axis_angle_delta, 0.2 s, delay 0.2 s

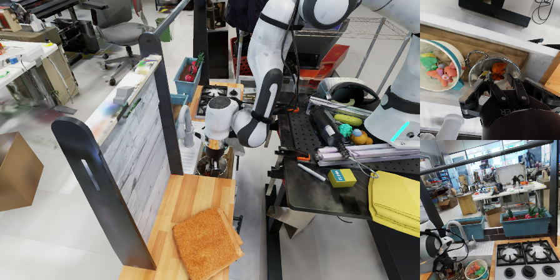R 575 82 60, 5 0 -100, -28 96 -1, 48. Camera 477 712 826, 13 -72 -68, -98 -18 1

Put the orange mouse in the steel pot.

position: 0.0 -0.2 0.4; rotation: -0.42 -0.25 -0.87 0.2; gripper: 4.8
